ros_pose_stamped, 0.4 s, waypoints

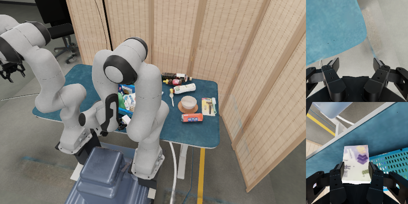R 130 -16 79, 63 -31 -71, 51 86 8, 47. L 125 734 279, 0 0 -100, -94 33 0, 68. Camera -522 -440 1022, 67 22 -71, 31 -95 0
right_pose: {position: {x: 0.1300, y: -0.0157, z: 0.0792}, orientation: {x: 0.260, y: 0.888, z: -0.065, w: 0.374}}
right_gripper: {position: 0.0469}
left_pose: {position: {x: 0.1247, y: 0.7336, z: 0.2789}, orientation: {x: -0.578, y: 0.816, z: -0.001, w: 0.001}}
left_gripper: {position: 0.0683}

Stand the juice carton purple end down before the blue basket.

right_pose: {position: {x: 0.1290, y: -0.0163, z: 0.0670}, orientation: {x: 0.259, y: 0.888, z: -0.067, w: 0.374}}
right_gripper: {position: 0.0068}
left_pose: {position: {x: 0.1244, y: 0.7334, z: 0.2788}, orientation: {x: -0.578, y: 0.816, z: -0.001, w: 0.002}}
left_gripper: {position: 0.0684}
